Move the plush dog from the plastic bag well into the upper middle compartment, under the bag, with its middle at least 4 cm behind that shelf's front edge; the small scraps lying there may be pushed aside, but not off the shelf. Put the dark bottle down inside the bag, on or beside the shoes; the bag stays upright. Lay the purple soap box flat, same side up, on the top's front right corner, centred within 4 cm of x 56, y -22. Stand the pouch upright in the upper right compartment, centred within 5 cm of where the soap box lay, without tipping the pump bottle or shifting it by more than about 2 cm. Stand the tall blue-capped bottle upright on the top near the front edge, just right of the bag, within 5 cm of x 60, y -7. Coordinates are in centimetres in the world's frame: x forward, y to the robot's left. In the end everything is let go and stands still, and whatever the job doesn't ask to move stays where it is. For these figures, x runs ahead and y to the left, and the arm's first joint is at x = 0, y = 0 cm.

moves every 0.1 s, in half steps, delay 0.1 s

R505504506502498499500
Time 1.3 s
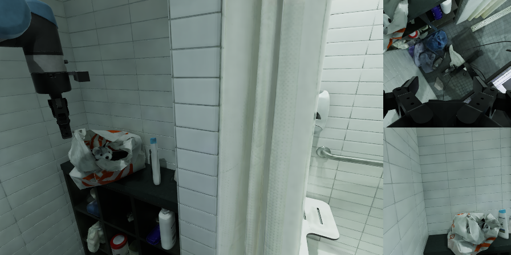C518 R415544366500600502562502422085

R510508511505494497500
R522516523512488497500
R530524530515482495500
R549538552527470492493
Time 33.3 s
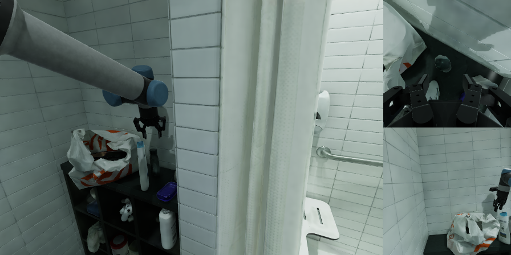C518 R455577442498596527600500508054

R491516504
R495508503
hold
hold
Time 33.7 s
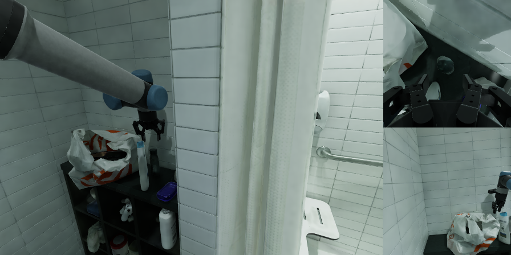C518 R454579443498597526600500509054

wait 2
R498516505
R498528510503500501500
R497552521505500502500
R497566526507500501500
R497574526
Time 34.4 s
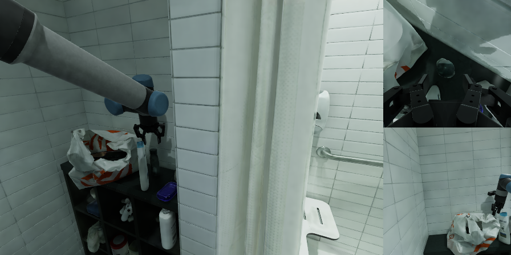C518 R454585445497596528600500509054

R496570520
R496554515
R496544511
R497530508
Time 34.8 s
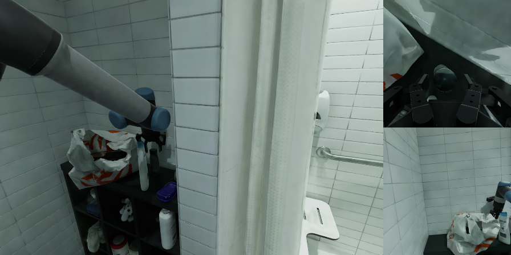C518 R453596449497596529600500509054

R499526507
R500514504500500500460
R499506503500500500460
R498498501500500500460
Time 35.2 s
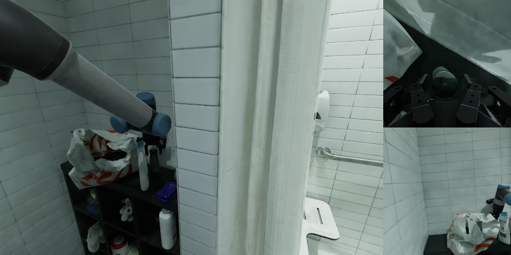C518 R453601450497596529600500509045

R498498501500500500463
R500500500500500500464
R500498500500500500464
R497486499500500500464
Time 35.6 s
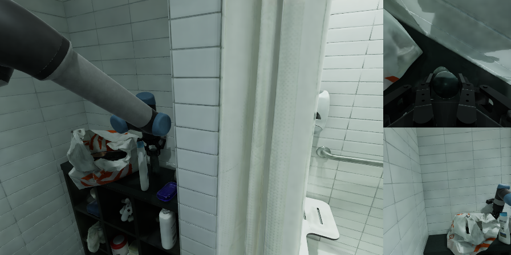C518 R453601450497596529600500509036

R494472496
R493454494
R493446494
R494452496
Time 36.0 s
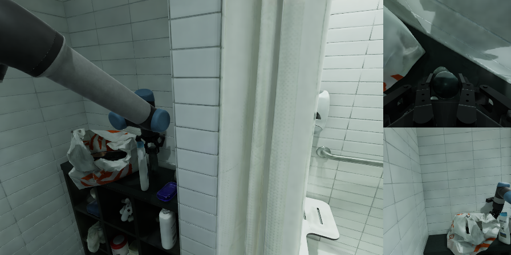C518 R452596449497596529600501509036

R495464498
R497478499
R500486500
R501492502
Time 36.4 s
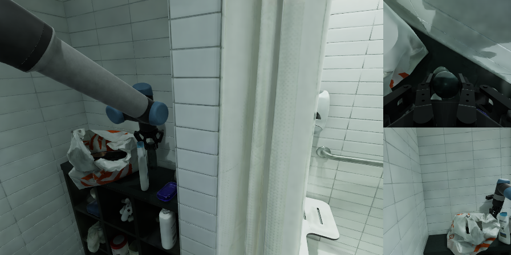C518 R451591449497596529600501509036

R501494502
R501494502
R501494502
R501496502
hold
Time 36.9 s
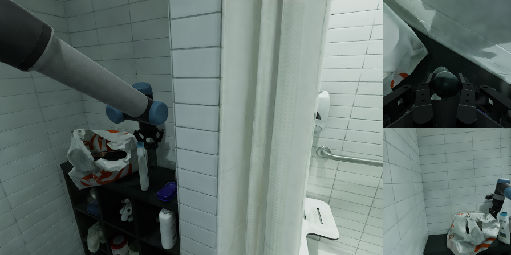C518 R451591449497596529600500509036

hold
hold
R499488498
R498474496500504500490
R498444492500508500490
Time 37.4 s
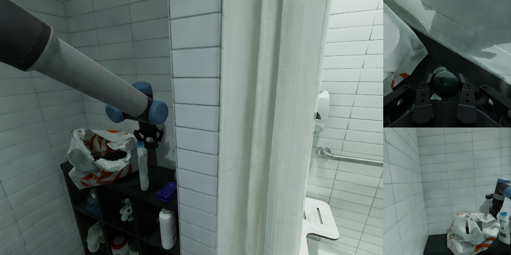C518 R451589449497596529600500509036

R498422490500512500490
R495386485500516500490
R492366484500518500490
R491350480500522500490
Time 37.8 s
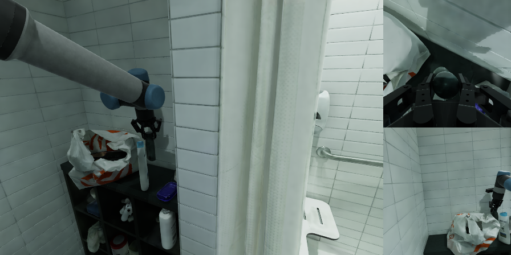C518 R451574447499596529600500501036

R489350481500522500490
R473366486495520504490
R458384491493516508490
R428426501484512517490
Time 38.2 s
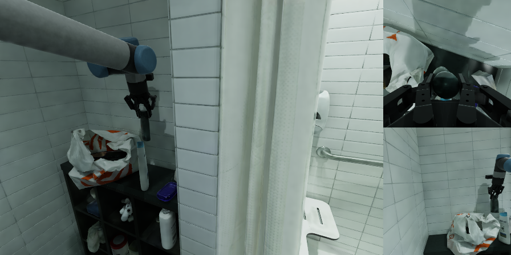C518 R447549444502596528599501488036

R406454507479508521490
R374492519471504527490
R359514524468500531490
R353536530465500534490
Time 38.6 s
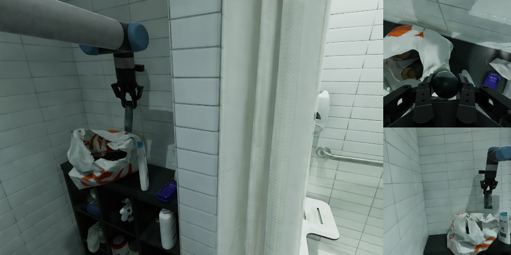C518 R430541445490598514598512483036

R356544528468498535490
R373566527473500528490
R389586523479498521490
R419608520486500513490
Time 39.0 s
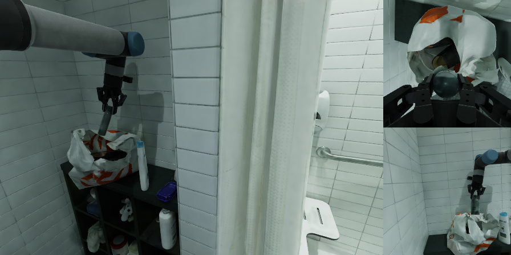C518 R405548450471596496594527480036

R437618516491500509490
R455624512
R460626510
R470612507
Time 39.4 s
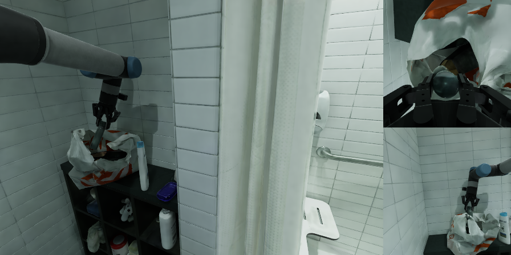C518 R394568453467594492593531478036

R474602506
R482578504
R487564501
R493546499
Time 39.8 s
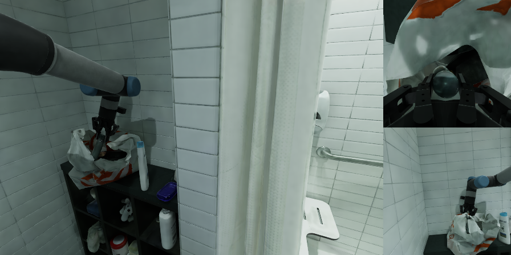C518 R390583455467594492593531478036

R496540497
R496526497
R498518496
R498510496
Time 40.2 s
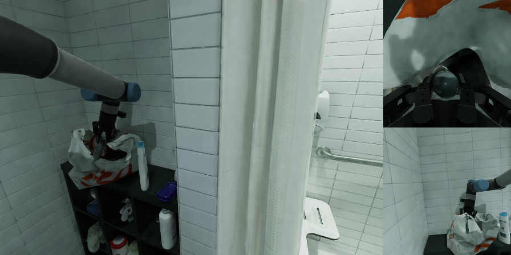C518 R389587455467594492593531478036

R499510498
R499510498
R499510498
R499506498
R499504498
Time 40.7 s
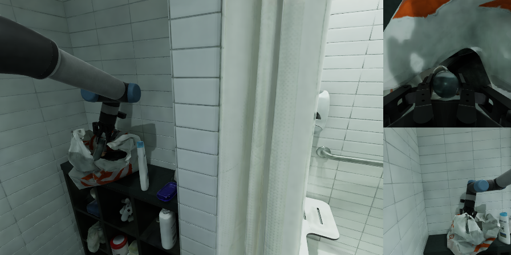C518 R389588455467594492593531478036

hold
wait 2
R500502500500500500517
R500502500500500500517
R500502500500500500517
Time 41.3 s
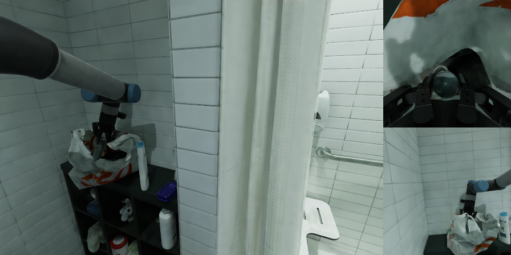C518 R389589455467594492593531478039

R500500500500500500511
hold
hold
hold
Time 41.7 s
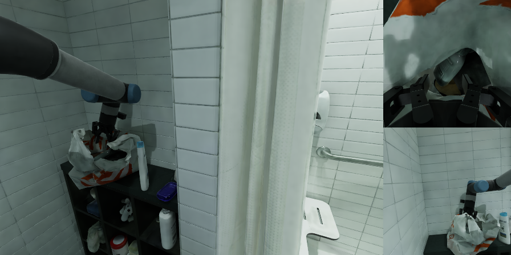C518 R389589455467594491593531478052

hold
R502484499
R505472497
R511438495
R515414495
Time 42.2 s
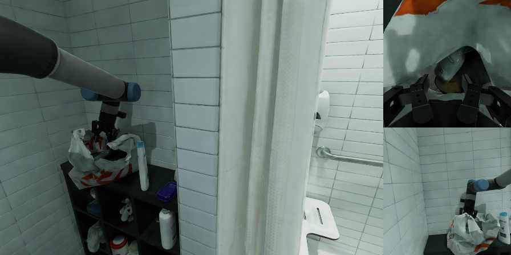C518 R389587454466594491592531478052

R522378494
R525360493
R534356488504500498500
R542366485505498496500
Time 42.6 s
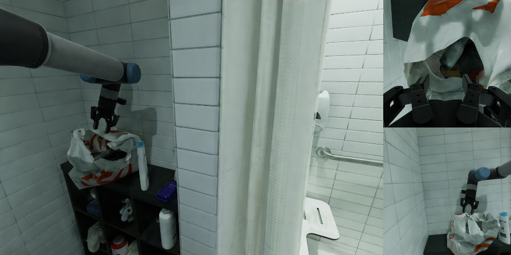C518 R393567452466594491592531478052

R566402476510496489500
R584428467515494484500
R613468453520494477500
R629486446523492474500
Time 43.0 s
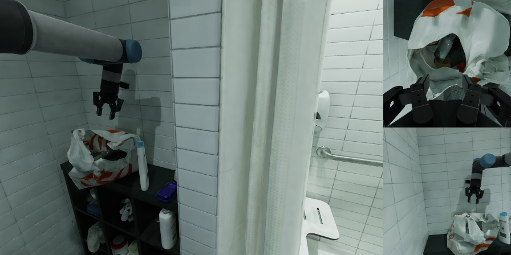C518 R404552448473596496595526482052

R642502440526490470500
R642502440528490469500
R641502438527490468500
R641502438527490468500
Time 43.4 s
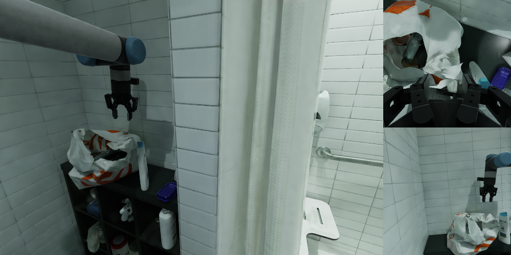C518 R429552438490599509599511491052

R643510442525488468500
R642518444526488470500
R636544456522486472500
R630562465520484473500
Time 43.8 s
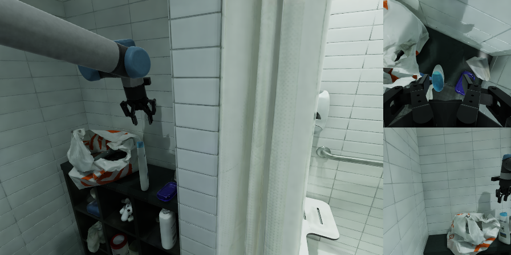C518 R454556428507597525600493498052

R613588487516480477500
R602602496515480480500
R582606505510480484500
R571600506507482488500
